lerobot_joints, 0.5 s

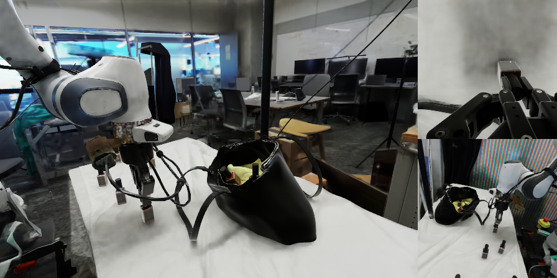R joints -102 9 103 -151 -15 148 13, 428 25 71, 0 1 -100, 0 100 1, 17. Camera 322 -469 389, 50 80 -32, 84 -55 -5
{"j1.pos": -102.5, "j2.pos": 9.3, "j3.pos": 103.4, "j4.pos": -150.5, "j5.pos": -15.4, "j6.pos": 148.3, "j7.pos": 13.2, "grip.pos": 20}

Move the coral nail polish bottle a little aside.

{"j1.pos": -99.3, "j2.pos": 7.3, "j3.pos": 100.7, "j4.pos": -150.5, "j5.pos": -12.5, "j6.pos": 149.3, "j7.pos": 11.2, "grip.pos": 0}
